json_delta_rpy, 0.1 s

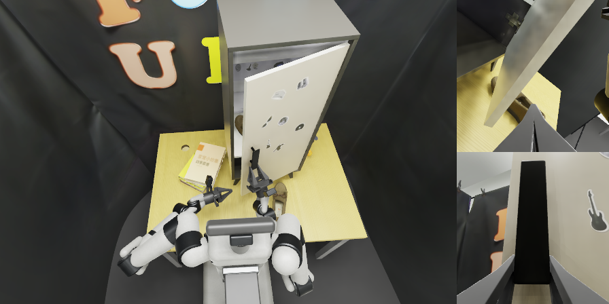R 326 -87 465, 59 27 76, 42 -91 0, 30. L 318 19 261, 30 -95 -6, -78 -28 56, 0. Camera -195 23 1364, 56 0 -83, -4 -100 -3

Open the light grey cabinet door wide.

{"right": {"position": {"x": -2.7, "y": -1.5, "z": 0.6}, "rotation": {"roll": 0.1, "pitch": -0.1, "yaw": 0.5}, "grip": 0.00}}
